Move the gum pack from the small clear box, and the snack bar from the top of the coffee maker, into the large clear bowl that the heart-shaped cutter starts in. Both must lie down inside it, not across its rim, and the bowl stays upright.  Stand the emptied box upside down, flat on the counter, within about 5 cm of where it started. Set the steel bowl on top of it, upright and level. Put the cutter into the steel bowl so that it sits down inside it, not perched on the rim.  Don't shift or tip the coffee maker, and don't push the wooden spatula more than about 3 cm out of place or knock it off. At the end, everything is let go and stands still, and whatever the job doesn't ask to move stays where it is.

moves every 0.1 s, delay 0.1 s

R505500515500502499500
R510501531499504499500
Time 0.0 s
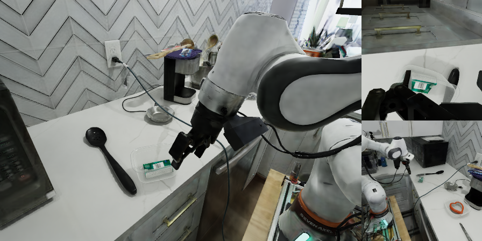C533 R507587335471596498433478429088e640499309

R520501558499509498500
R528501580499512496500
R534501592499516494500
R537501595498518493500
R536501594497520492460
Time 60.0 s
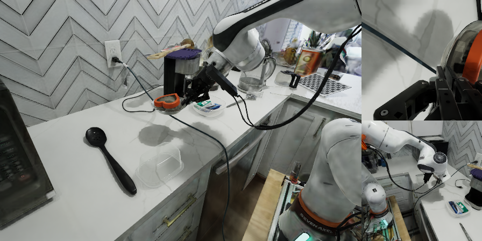C533 R506587412441579485422439485009e615489338

R495497416503476502492
R495498417503478503492
R495498419503480503492
R496499426503484503492
R496498433503488504492
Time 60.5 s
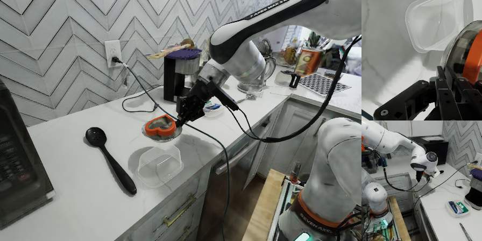C533 R501592381449580468429440463009e620489335

R498494457503493504492
R500490479503497505492
R502487496504500505492
R502486503503502505492
R501486503503502505492
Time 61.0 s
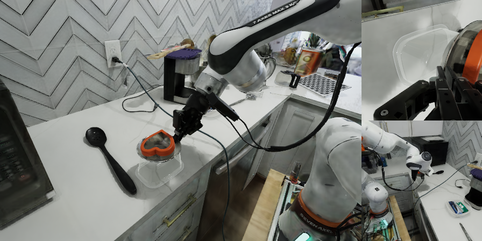C533 R500594366453580463433440456009e622490334

R501486503503502504492
R502487502503502504492
R502490501502502503492
R502494500
R502498500
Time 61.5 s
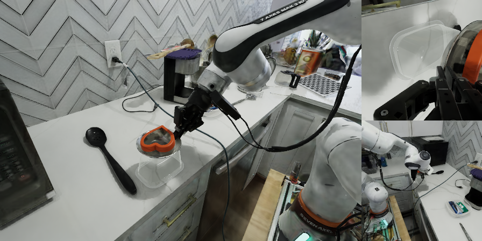C533 R500591367449579465435438456009e626490333

hold
R499503501
R498503502
R498502502
R498502502
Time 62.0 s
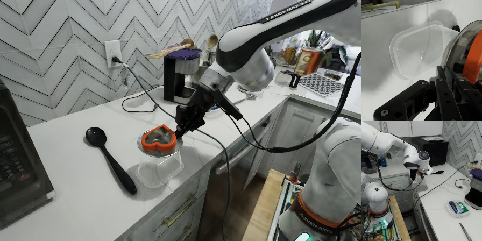C533 R501590367448578466435438456009e628491332

R498502502
R498502502
R498501502
R498500502
R498499501
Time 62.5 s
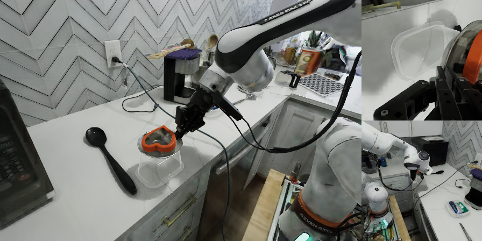C533 R501591367448579466435438456009e627491332

R498498501
R499498500
R499499500
hold
hold
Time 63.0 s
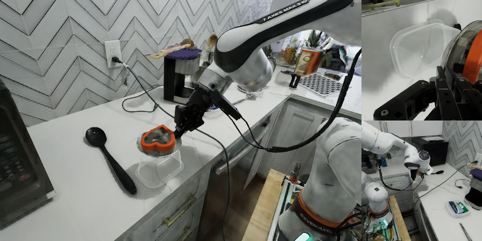C533 R500591367448579466435438456009e626491332

hold
R502506499
R503513499
R502515499
R502515499
R502512499
R501509498
R501506498
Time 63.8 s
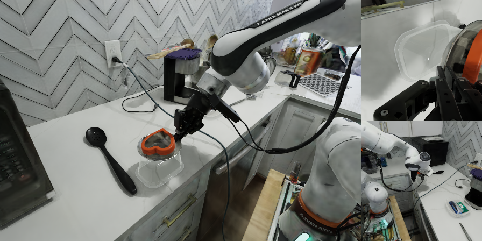C533 R501594368450580466433440457009e624490333

R501504498
R501503497500499502514
R501503497500499502510
R501503497500499502510
R502504498
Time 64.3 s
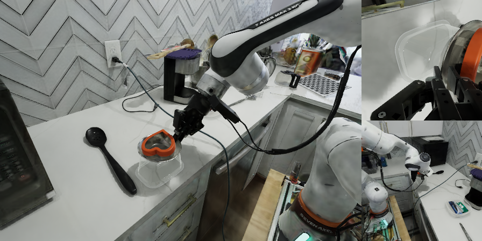C533 R500595368450579466434439456017e623490333

R506499501
R509492503
R514481507
R520472510
R525460512500499500540
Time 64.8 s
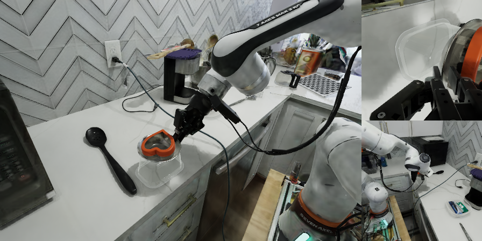C533 R501594369448579466435438456018e625490333

R528450512500500499540
R523448509499500499540
R519451506499500498540
R514467502500500497540
R511482501500500496540
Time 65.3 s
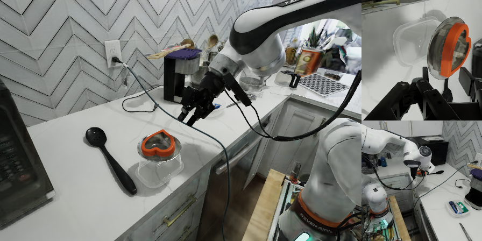C533 R507578373446577466437436456051e635493328

R508494500500500495533
R507499500500500495524
R507499501500500494516
R507499501500500494507
R505499502500500496500
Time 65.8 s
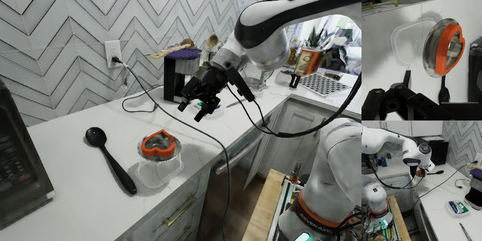C533 R508576372447577465437436456089e637494326

R503498502
R501500502
hold
hold
hold
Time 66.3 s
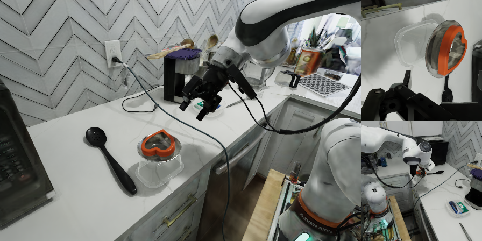C533 R510575373449579466435438456089e637494325

hold
hold
hold
hold
hold
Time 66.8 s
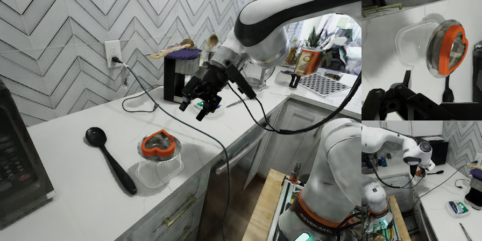C533 R509576373449579466435438456089e636494326

hold
hold
hold
hold
hold
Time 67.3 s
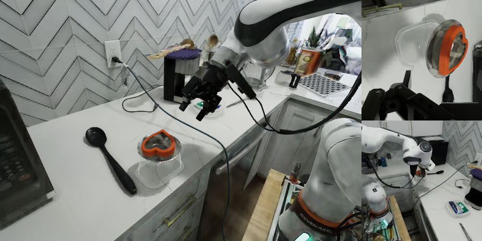C533 R509576373449579466435438456089e636494326

hold
hold
hold
hold
hold
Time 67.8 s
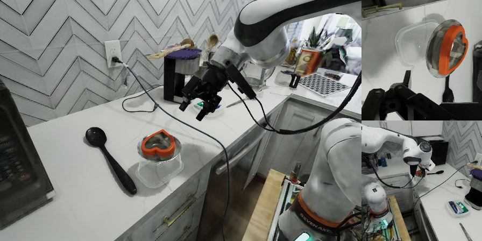C533 R509576373449579466435438456089e636494326

done
